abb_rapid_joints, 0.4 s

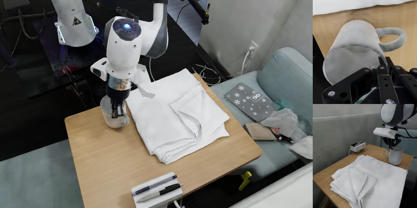R joints 66 44 -54 -139 50 152 77, 440 -31 107, -8 -23 -97, 96 -28 -1, 6. Camera 882 -125 717, -52 32 -79, 52 85 0
MoveAbsJ [65.6,44.0,-54.3,-138.7,49.8,152.1,76.6], vmax, fine, tool0;
g_MoveTo 6.5;

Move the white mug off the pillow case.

MoveAbsJ [74.9,39.1,-65.0,-141.0,42.2,149.8,73.7], vmax, fine, tool0;
g_MoveTo 0.1;
